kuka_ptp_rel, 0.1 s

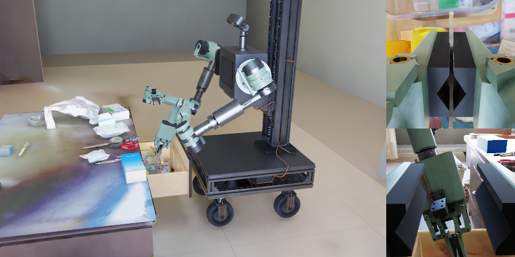R joints 109 -86 -53 -83 98 111 -74, 473 -221 614, 0 100 0, 100 0 -1, 30. L joints 29 88 -9 -97 -36 74 -12, 492 -34 398, 29 -36 -89, -94 4 -33, 2. Torso joints 186. Base. Head 0 52. Camera 734 1928 1241, -20 -92 -34, -98 22 0

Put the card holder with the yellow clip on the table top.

R: GRIP(32.0)
L: PTP_REL {A1 -0.36, A2 -1.59, A3 -1.30, A4 -2.55, A5 -2.14, A6 1.90, A7 -0.28}
L: GRIP(0.0)
SET_base({forward -0.2, left -0.4, turn_left -0.08})
